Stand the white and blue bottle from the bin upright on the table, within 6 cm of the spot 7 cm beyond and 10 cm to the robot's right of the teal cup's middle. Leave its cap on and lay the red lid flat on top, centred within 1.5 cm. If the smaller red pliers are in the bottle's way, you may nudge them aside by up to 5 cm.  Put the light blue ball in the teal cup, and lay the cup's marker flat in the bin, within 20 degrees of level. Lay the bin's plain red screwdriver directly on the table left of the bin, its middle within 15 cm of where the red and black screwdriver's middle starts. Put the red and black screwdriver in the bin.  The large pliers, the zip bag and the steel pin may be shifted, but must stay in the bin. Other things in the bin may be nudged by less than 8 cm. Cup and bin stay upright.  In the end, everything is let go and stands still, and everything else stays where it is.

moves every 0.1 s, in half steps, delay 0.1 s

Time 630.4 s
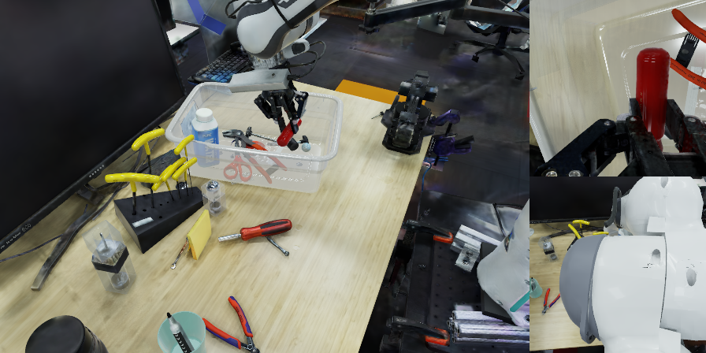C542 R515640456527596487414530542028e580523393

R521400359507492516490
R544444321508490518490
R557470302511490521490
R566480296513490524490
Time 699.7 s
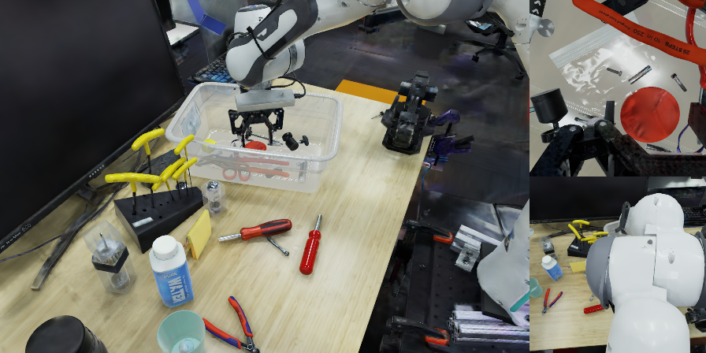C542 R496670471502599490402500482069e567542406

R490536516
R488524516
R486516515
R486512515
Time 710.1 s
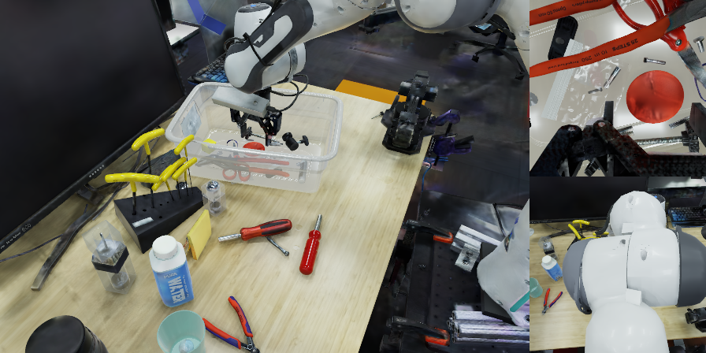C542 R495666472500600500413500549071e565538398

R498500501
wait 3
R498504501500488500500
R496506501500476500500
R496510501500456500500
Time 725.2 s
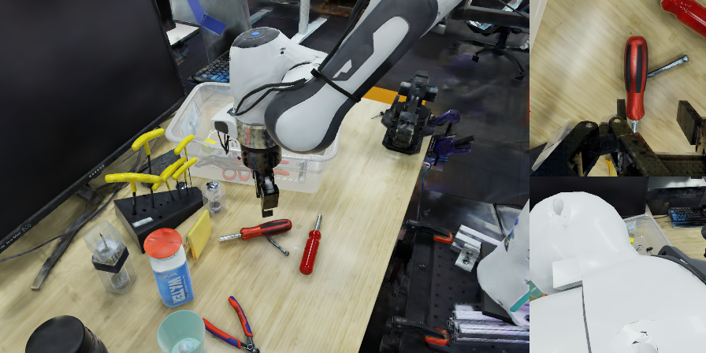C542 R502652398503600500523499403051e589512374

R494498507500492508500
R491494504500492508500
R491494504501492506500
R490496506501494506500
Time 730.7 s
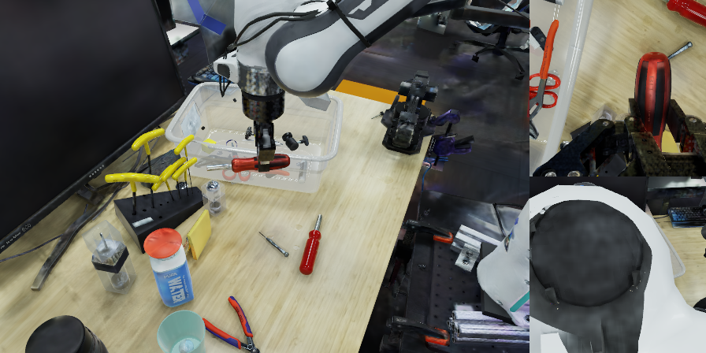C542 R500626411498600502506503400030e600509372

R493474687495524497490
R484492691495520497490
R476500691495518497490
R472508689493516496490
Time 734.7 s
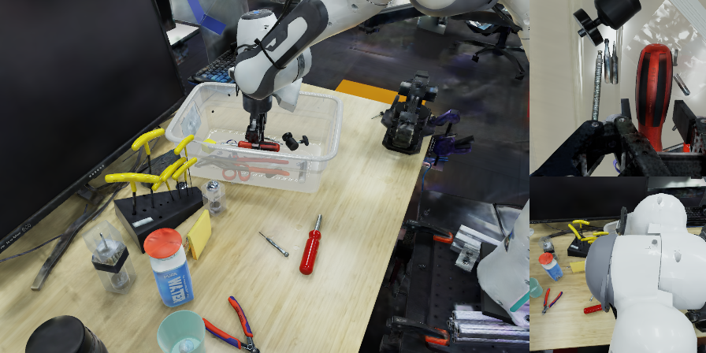C542 R496667471500600500481500402044e571536404

R505354497500500500540
R509336498500500498540
R511340498500500498540
R512350501502500499531
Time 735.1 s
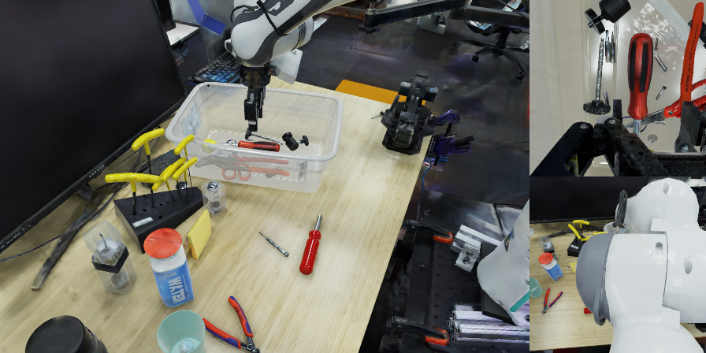C542 R495645470499600499481499402067e576529399

R515382506503502497521
R515410508503502497511
R514448510
R512476511
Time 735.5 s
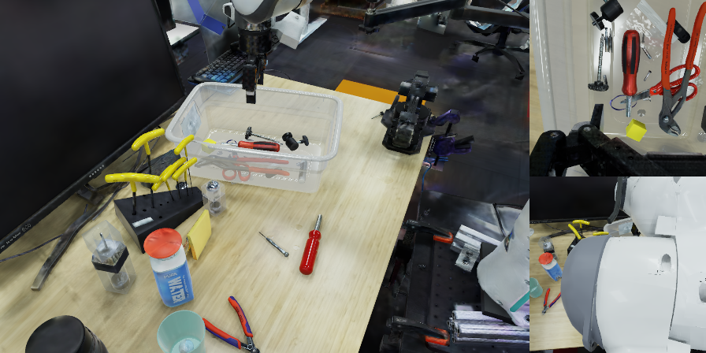C542 R495629470498600499482498402088e581523396

R512494511
R511500513
R509500512
R508500510
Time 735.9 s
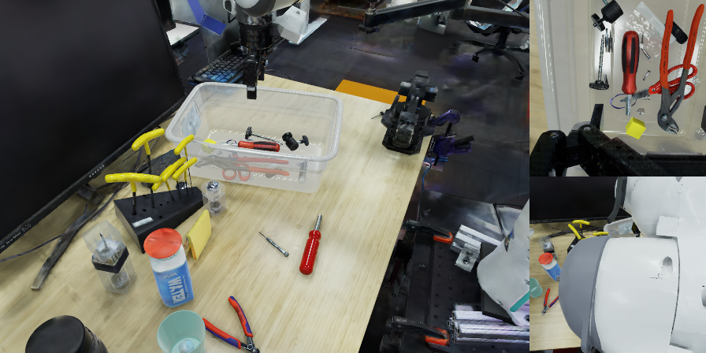C542 R496628470499600499482499402088e582523395

R504498507
hold
hold
hold
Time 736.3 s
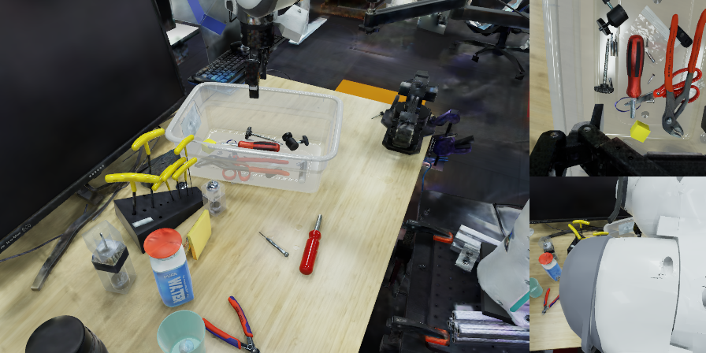C542 R497628471500600500481500402088e582523395

hold
hold
hold
hold
hold
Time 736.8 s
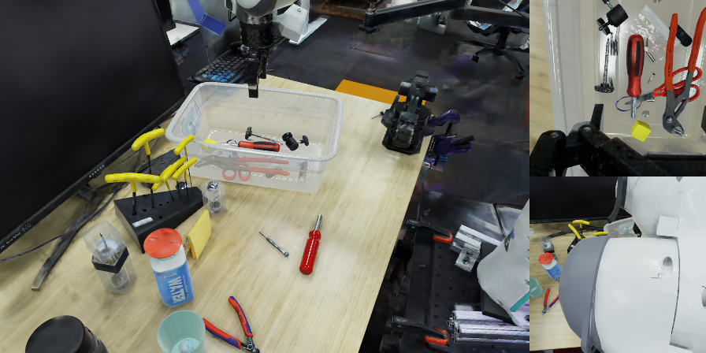C542 R497628471500600500481500402088e582523395

hold
hold
hold
hold
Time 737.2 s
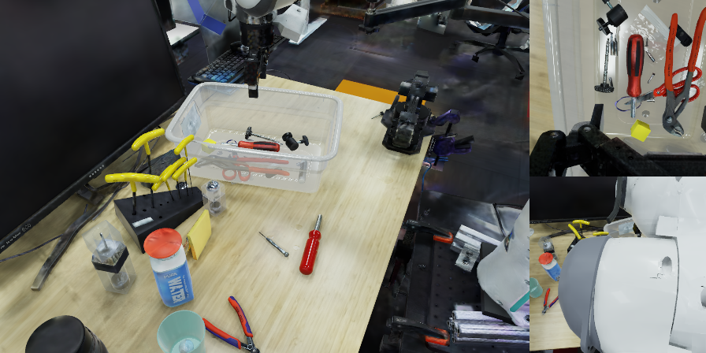C542 R497628471500600500481500402088e581523395

hold
hold
hold
hold
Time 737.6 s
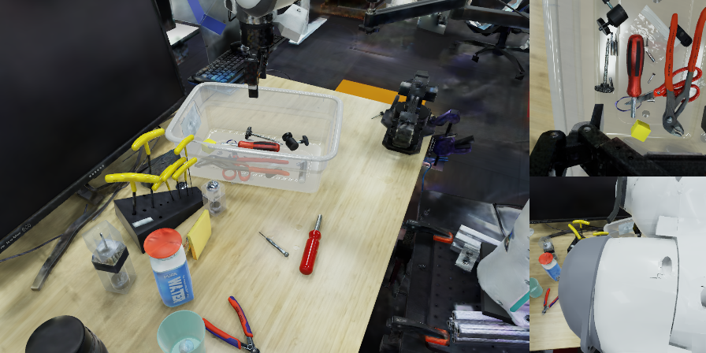C542 R497628471500600500481500402088e581523395

hold
hold
hold
hold
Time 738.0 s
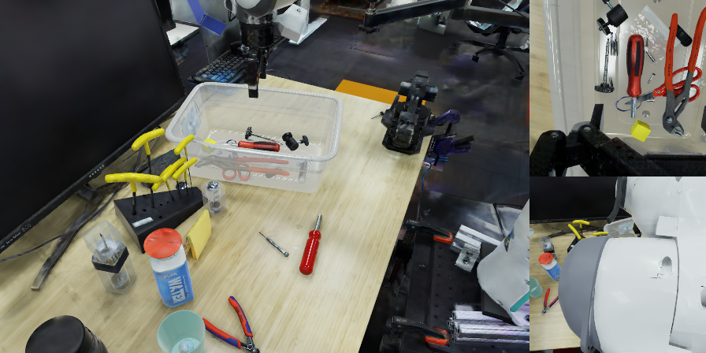C542 R497628471500600500481500402088e581523395

done
